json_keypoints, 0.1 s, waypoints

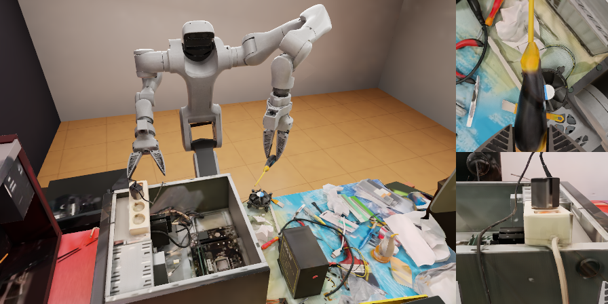R 216 -263 184, 94 -1 -35, -1 -100 0, 119. L 280 208 250, 6 -4 -100, -62 -78 0, 29. Base. Camera 1148 -144 896, -81 17 -56, 20 98 0
{"right": {"points": [103.4, -262.3, 225.5, 216.3, -193.9, 183.5, 215.4, -332.5, 184.0]}, "left": {"points": [273.3, 213.3, 369.7, 264.9, 189.1, 250.0, 295.2, 227.3, 250.1]}, "base": [0.0, 0.0, 0.000]}

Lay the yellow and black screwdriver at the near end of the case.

{"right": {"points": [103.5, -262.3, 225.4, 216.4, -193.9, 183.3, 215.5, -332.6, 183.7]}, "left": {"points": [276.5, 204.1, 366.9, 273.9, 191.7, 247.1, 287.3, 206.6, 247.0]}}
